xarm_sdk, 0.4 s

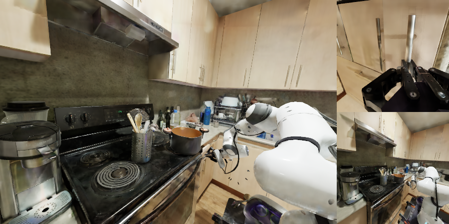R 649 433 424, 18 84 -51, 2 52 85, 13. Camera -376 149 967, 80 58 -17, 59 -80 6
arm.set_servo_cartesian([648.9, 433.2, 423.9, 121.1, 4.4, 170.6])
arm.set_gripper_position(123)

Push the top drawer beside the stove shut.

arm.set_servo_cartesian([661.0, 482.1, 423.8, 120.8, 4.5, 169.7])
arm.set_gripper_position(0)
